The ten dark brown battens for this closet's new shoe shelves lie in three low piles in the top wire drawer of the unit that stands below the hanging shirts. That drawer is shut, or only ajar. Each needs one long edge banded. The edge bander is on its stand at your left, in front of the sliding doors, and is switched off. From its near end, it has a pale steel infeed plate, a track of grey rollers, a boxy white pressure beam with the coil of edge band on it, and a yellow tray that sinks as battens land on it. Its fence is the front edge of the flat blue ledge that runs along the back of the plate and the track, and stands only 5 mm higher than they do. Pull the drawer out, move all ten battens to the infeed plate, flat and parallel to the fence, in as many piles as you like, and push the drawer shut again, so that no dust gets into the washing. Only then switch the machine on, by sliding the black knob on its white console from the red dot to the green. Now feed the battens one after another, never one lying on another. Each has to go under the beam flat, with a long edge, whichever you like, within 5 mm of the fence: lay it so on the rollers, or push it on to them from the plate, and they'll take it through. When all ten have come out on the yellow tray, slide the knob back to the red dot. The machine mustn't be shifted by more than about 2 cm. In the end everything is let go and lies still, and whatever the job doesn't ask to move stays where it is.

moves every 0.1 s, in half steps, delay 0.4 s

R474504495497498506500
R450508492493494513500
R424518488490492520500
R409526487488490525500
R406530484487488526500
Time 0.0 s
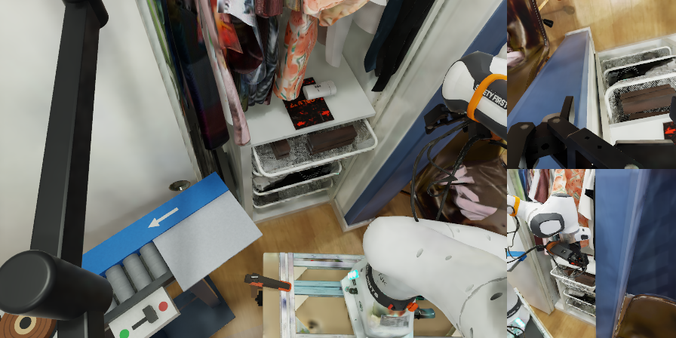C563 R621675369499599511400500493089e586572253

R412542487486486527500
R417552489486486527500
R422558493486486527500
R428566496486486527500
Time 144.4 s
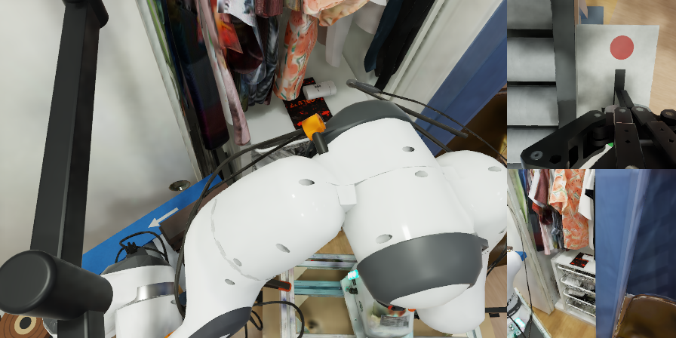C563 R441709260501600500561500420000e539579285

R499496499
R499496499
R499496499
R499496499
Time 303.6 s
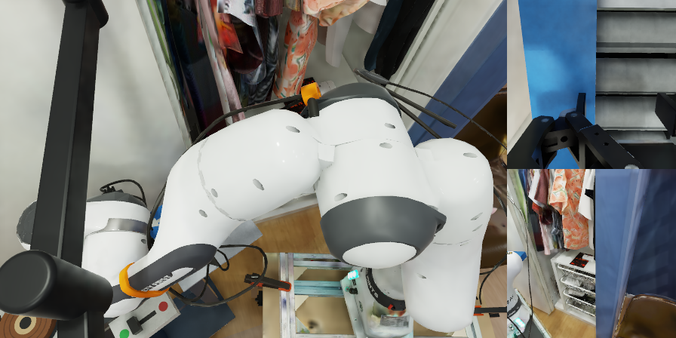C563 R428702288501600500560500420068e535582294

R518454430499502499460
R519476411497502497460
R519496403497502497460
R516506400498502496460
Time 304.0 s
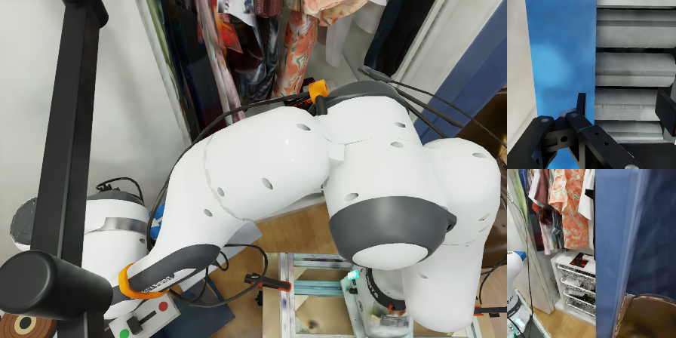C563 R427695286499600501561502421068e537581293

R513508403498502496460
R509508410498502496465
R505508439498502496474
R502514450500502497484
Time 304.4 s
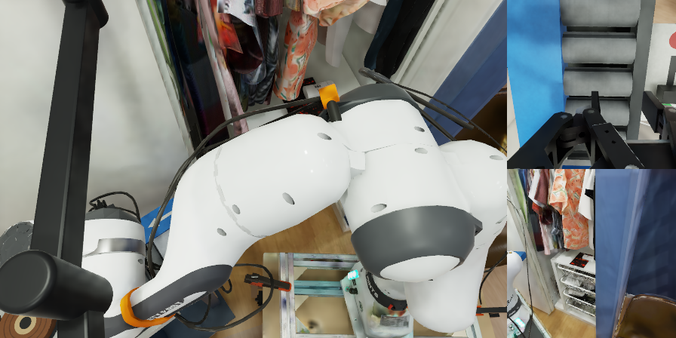C563 R429692274499600501561502421040e540579290

R497518459500502497494
R496522461
R493522466
R492524473
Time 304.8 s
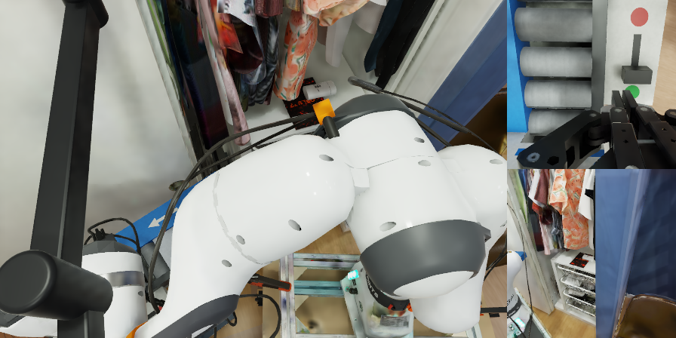C563 R431692261499600500561501421003e539579286

R488526481
R485526484
R482528484
R481528482
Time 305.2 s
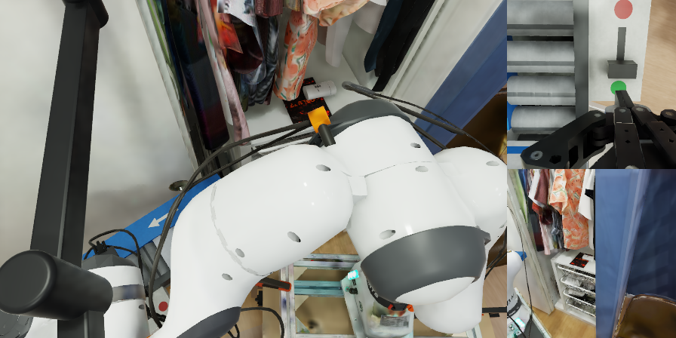C563 R433694256500600501560501420000e539579285

R479528481
R480524484
R480520487
R478514488
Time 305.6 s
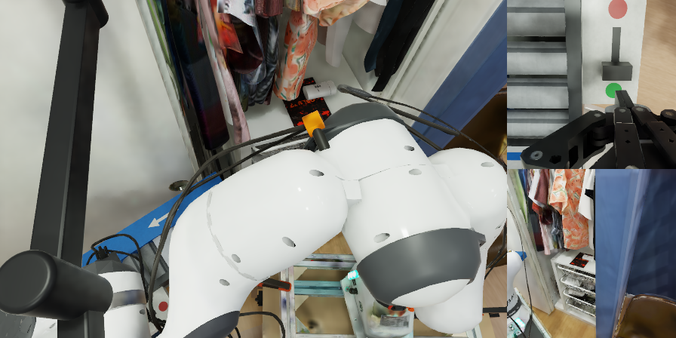C563 R434696255501600501560500420000e538580285

R478512491
R478510491
R478510491
R481508491
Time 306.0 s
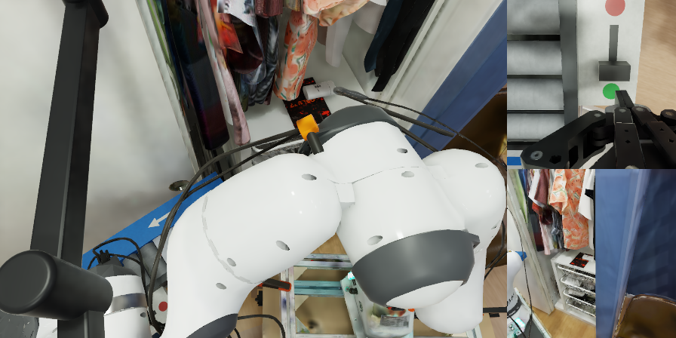C563 R434698254501600501560500420000e537581284

R484506494
R489504498
R494502500
hold
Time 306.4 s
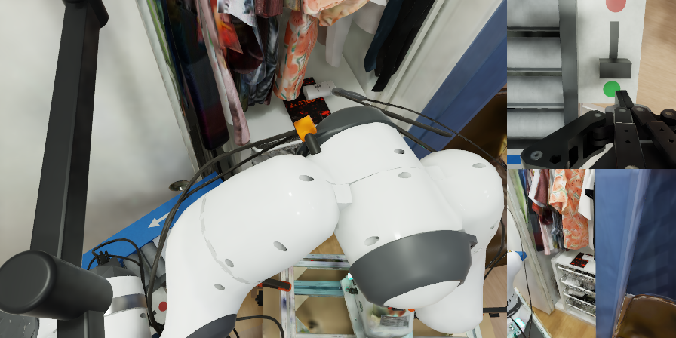C563 R432699253500600501560500420000e536581284

R502498504
R503496503
R503498503
R503498503
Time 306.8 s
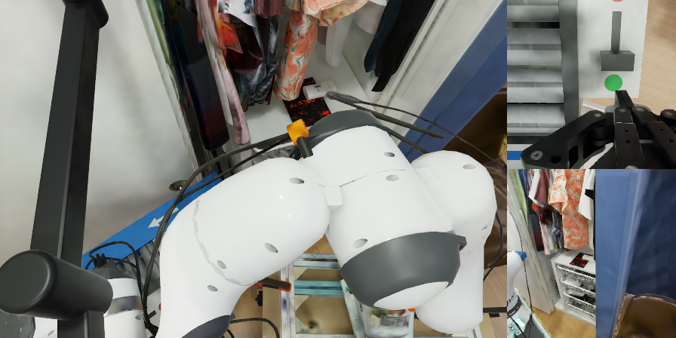C563 R431700252500600500560500420000e534582284

R503498503
R504498501
R504498501
R504498501
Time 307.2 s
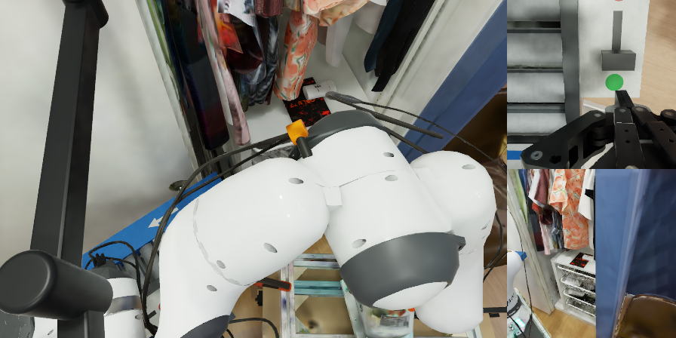C563 R431700252500600500560500420000e534582284

R504498501
R504498501
R504498501
R504512501
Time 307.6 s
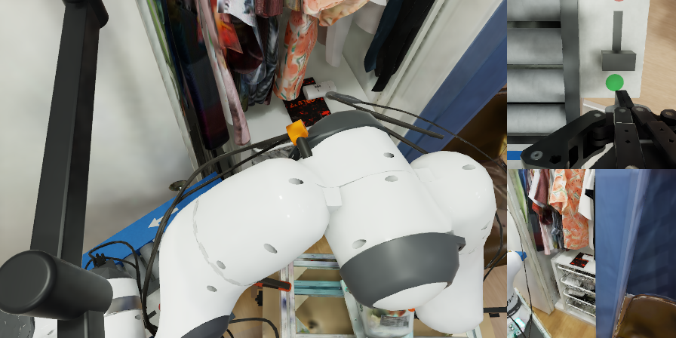C563 R431700252500600500560500420000e534582284

R504530501
R504544501
R501558499
R507554504
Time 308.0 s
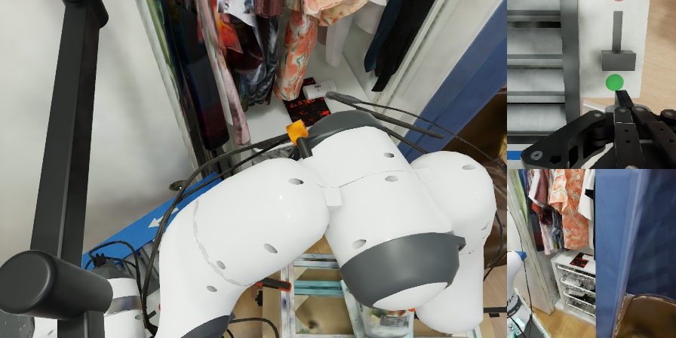C563 R431700252500600500560500420000e534583284

R513544509
R520528513
R525516517
R529508521
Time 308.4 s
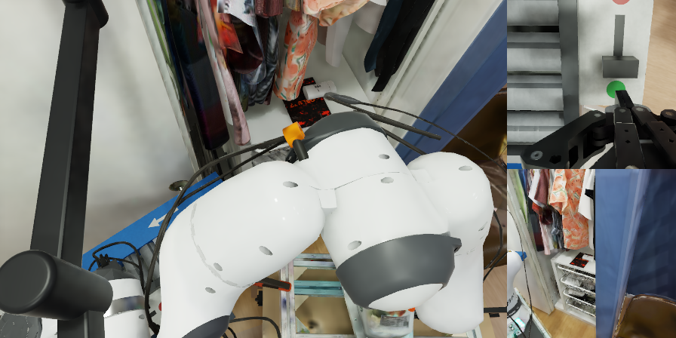C563 R432705253501600501560500420000e533583284

R532500524
R539500528
R544500532
R544500532
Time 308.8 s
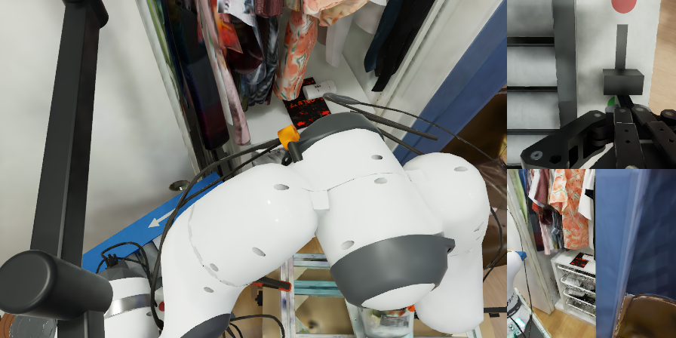C563 R433708254501600501560500420000e533584284

R538500527
R535500524
R533500523
R533500523
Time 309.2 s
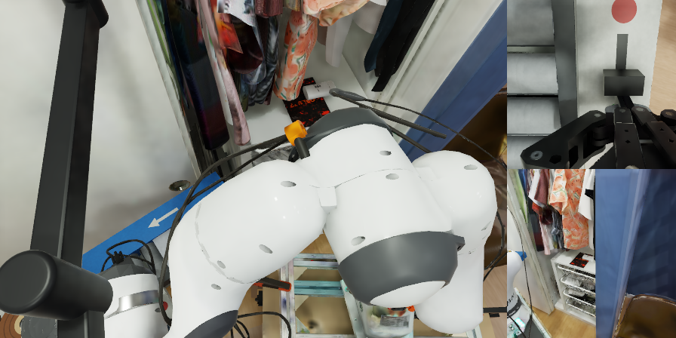C563 R436708256499600501560501420000e535582285

R532500521
R528500517
R523500513
R520500510
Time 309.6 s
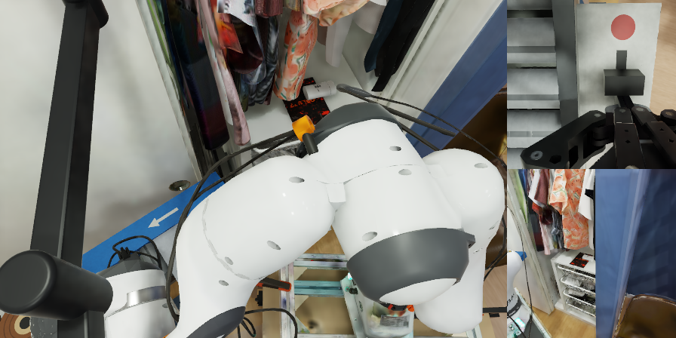C563 R438708258499600501559502419000e537581285

R519500509
R516500509
R512500505
R507500501
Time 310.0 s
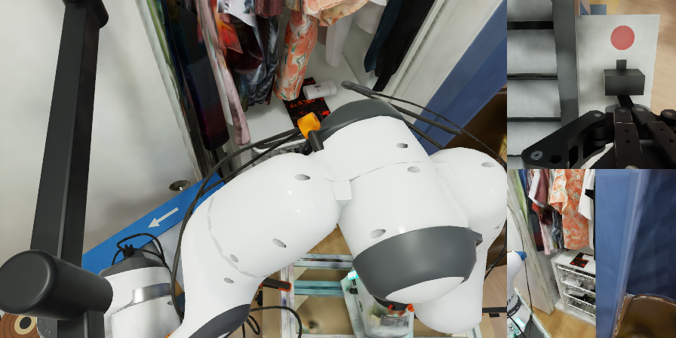C563 R440708259499600502559502419000e538580286

R506502500
R506502500
R506502500
R506502500
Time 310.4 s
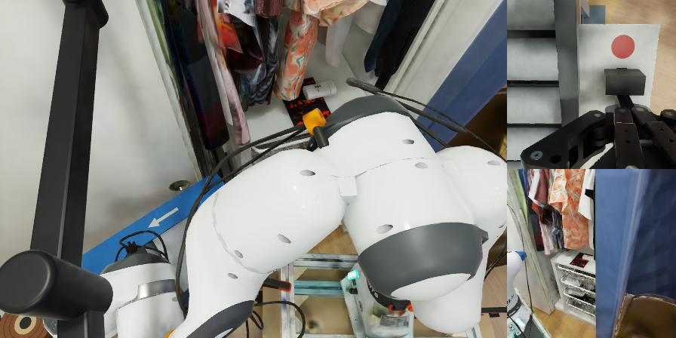C563 R441708261499600501560501420000e539579286

R506502500
R506502500
R506502500
R506502500
R506502500
R497484494
R490468488
R485438486
R480414487
R474378490500500500540
R466354490499500504540
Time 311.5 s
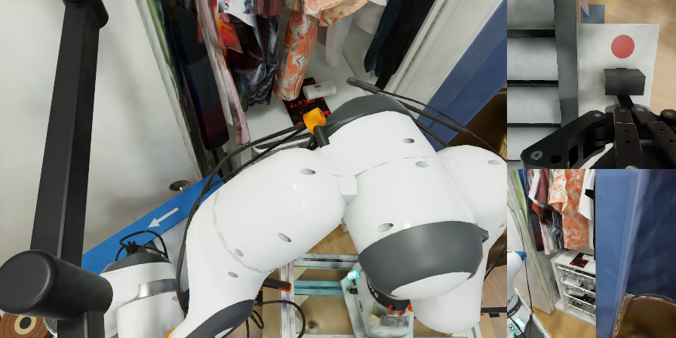C563 R441708260500600500560500420000e540579286

R460346490497500506540
R460350490497500506540
R461386489497500506540
R461422489497500506540
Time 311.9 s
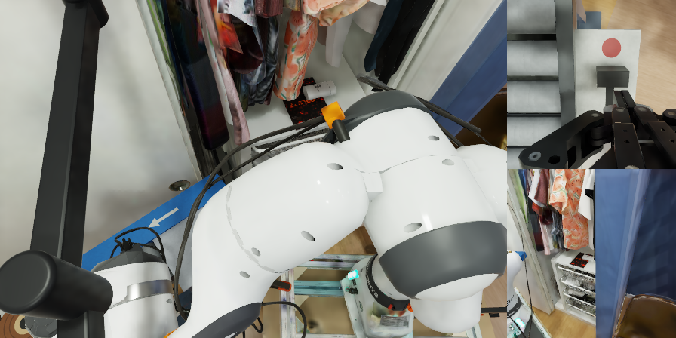C563 R443694260503600501560499420012e545575286

R463458487496500504540
R461480486496500504540
R461490486496500504531
R461490486496500504521
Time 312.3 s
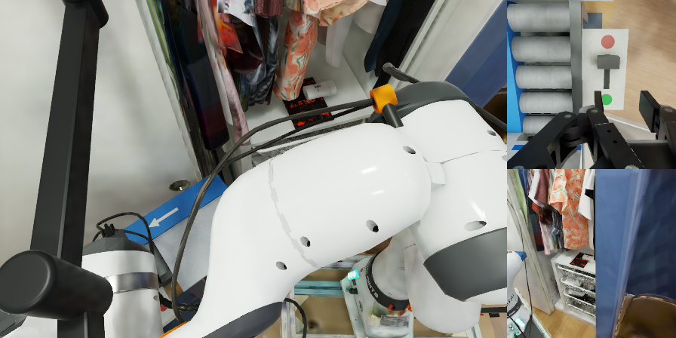C563 R442677261502600502560500420045e552572285

R461490486496500504512
R461490486496500504500
R461492486
R467494489
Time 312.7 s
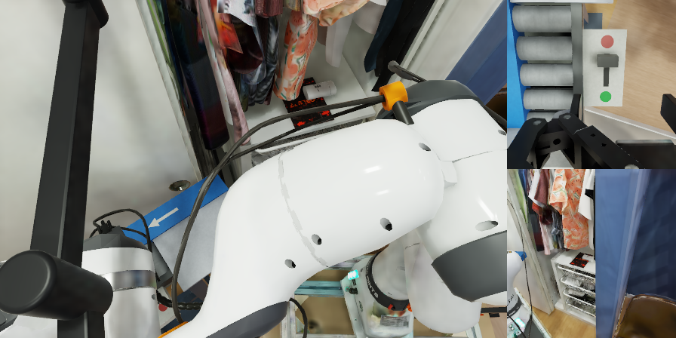C563 R442674261502600502560500420081e553571285

R477496492
R487498496
R496498499
hold
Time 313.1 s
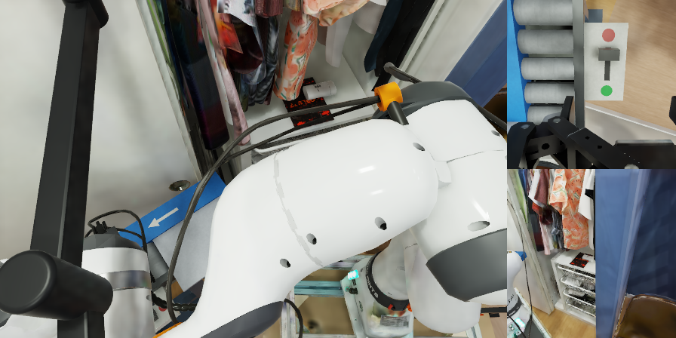C563 R440674260501600501560500420089e551572285

R504498501
R507498501
R506498503
R506498503
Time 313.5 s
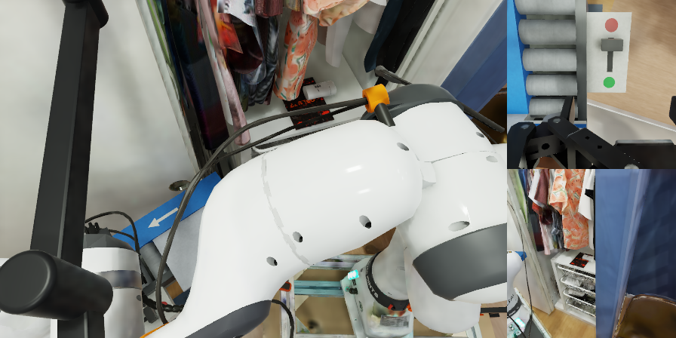C563 R437674259500600500560499420089e549573285

R506498503
R506498503
R506498503
R504498501
R504498501
R504500501
R504500501
R504502501
R504502501
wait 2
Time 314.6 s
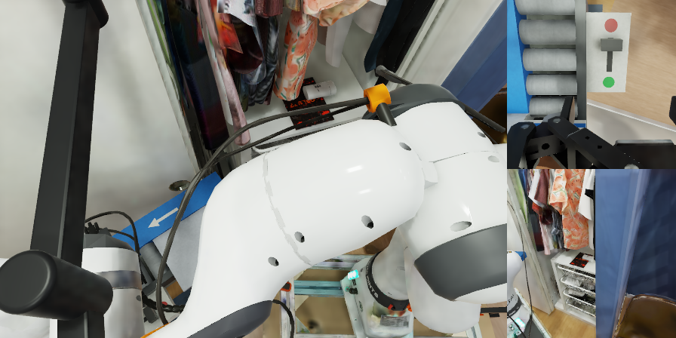C563 R437673259500600500560500420089e549573285

hold
hold
hold
hold
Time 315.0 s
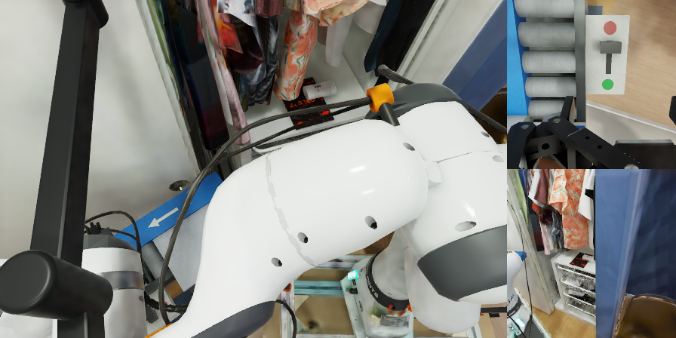C563 R438673259501600500560500420089e550573285

done
